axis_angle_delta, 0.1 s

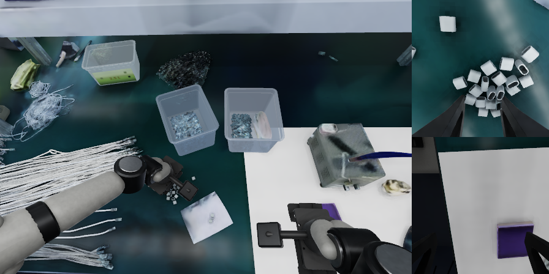R 289 -179 149, -5 1 -100, 100 -1 -5, 89. L 457 155 12, 0 0 -100, -84 54 0, 36. Camera 259 10 669, 49 4 -87, 3 -100 -3

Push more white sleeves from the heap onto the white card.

right gripper: 8.9
left position: 0.0 0.0 0.3; rotation: 0.64 0.74 -0.22 0.1; gripper: 3.0
